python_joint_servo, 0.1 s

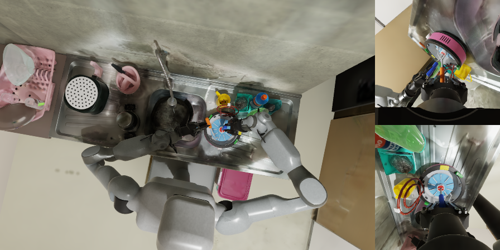R joints 61 32 -110 103 -134 16 56, 399 -179 143, -8 40 -91, -99 -16 2, 20. L joints 38 -42 32 -118 102 -9 7, 400 -84 151, 46 -85 -28, 61 53 -59, 18. Camera 263 3 1490, 8 2 -100, 20 -98 0
right.servo_j([1.059, 0.565, -1.913, 1.806, -2.337, 0.273, 0.970])
right.gripper.move(0.020)
left.servo_j([0.657, -0.727, 0.565, -2.063, 1.787, -0.151, 0.115])
left.gripper.move(0.018)

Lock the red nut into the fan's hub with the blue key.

right.servo_j([1.076, 0.506, -1.917, 1.861, -2.299, 0.375, 0.898])
right.gripper.move(0.000)
left.servo_j([0.660, -0.731, 0.573, -2.056, 1.791, -0.154, 0.114])
left.gripper.move(0.004)
